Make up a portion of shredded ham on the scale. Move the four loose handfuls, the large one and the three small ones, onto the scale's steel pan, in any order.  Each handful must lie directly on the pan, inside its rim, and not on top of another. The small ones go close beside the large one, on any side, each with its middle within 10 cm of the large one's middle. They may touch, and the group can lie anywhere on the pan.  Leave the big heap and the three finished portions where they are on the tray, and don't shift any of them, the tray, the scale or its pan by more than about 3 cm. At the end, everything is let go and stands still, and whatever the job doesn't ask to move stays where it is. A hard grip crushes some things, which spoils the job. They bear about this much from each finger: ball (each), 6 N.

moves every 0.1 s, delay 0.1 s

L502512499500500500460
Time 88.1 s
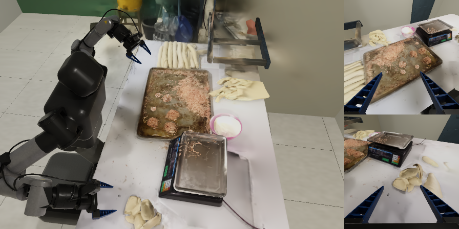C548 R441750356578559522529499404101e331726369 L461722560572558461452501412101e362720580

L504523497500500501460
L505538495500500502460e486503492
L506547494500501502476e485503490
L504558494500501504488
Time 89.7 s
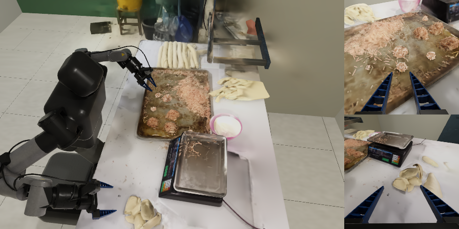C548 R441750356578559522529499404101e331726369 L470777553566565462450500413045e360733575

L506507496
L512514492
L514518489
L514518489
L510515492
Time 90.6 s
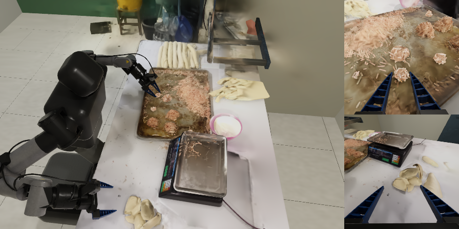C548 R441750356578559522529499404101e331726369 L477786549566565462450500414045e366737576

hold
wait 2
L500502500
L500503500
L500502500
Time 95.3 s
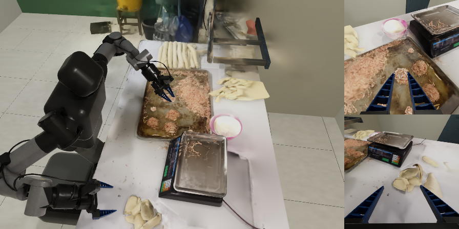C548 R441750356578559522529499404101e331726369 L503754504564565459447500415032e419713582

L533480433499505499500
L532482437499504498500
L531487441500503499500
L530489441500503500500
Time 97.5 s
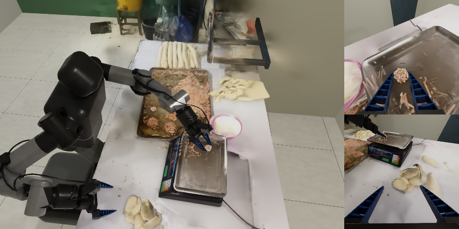C548 R441750356578559522529499404101e331726369 L547760426559564451436500423038e461721507

L496458509501500501500
L493449515502500503500
L486456531503500504500
L479468543504500505500
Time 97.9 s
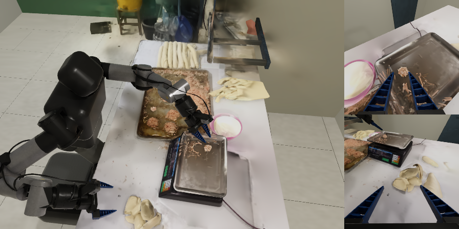C548 R441750356578559522529499404101e331726369 L545748430557567453436500423038e462714509

L476495553505500506506
L475512553505500506506
L476531552505500506500
L478536548505500505500
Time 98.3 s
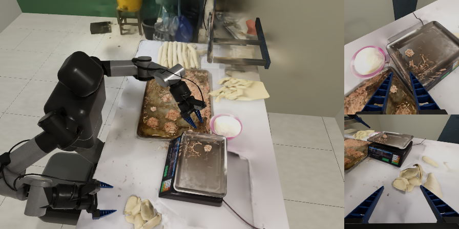C548 R441750356578559522529499404101e331726369 L534744452550575458436500423044e462714528

L480545543504500505500
L482548539503500505500e486513539
L485549532503499504500e486511532
L488549527503499503500
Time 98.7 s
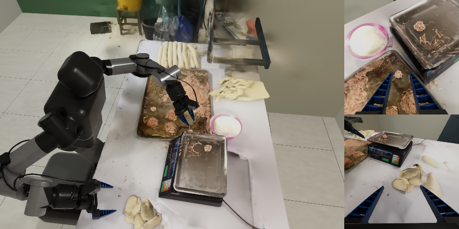C548 R441750356578559522529499404101e331726369 L526761468546580461436500423044e458721544

L491540516
L495531512
L498515505
L499506502
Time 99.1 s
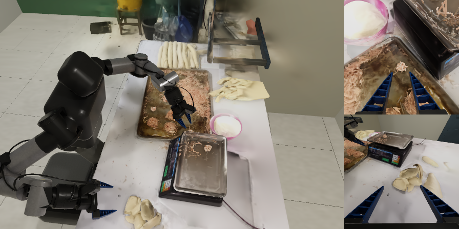C548 R441750356578559522529499404101e331726369 L523776474544582463436499423044e454726550

hold
hold
L504508496
L507516492
L507522490
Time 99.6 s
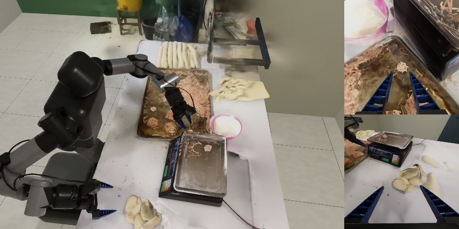C548 R441750356578559522529499404101e331726369 L525778474544582463436500423044e454727549

L508523490
L505518494
L501514497
L501508499
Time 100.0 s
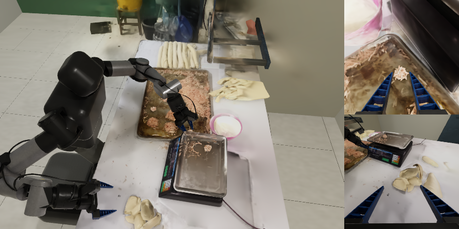C548 R441750356578559522529499404101e331726369 L527786471544582463436500423044e455731545

L500506499
L500502500
hold
hold
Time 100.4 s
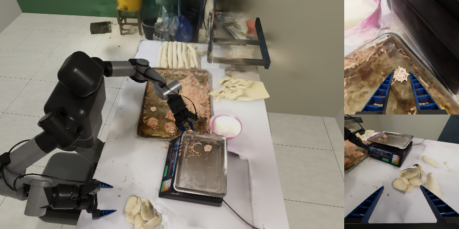C548 R441750356578559522529499404101e331726369 L527787470544582463436500423044e454732544

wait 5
L499500500501500500487
L499499500501500500487
L499499499500501500492
hold
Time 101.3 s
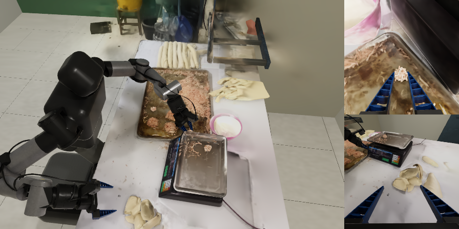C548 R441750356578559522529499404101e331726369 L527787470544582463436500423033e454731544

L500497500
L501496501
L501485500
L501474500
